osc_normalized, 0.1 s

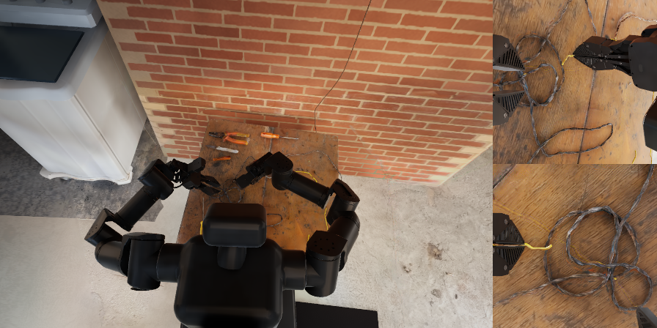R 485 -36 29, 16 19 -97, 71 66 24, 2. L 409 113 87, 6 -64 -77, -99 -11 1, 25. Camera -161 -43 1319, 49 2 -87, 4 -100 0

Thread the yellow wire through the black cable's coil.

[-0.008, 0.009, -0.013, 0.000, 0.000, 0.000, 1.00, 0.000, 0.000, 0.000, 0.000, 0.000, 0.000, 0.55]
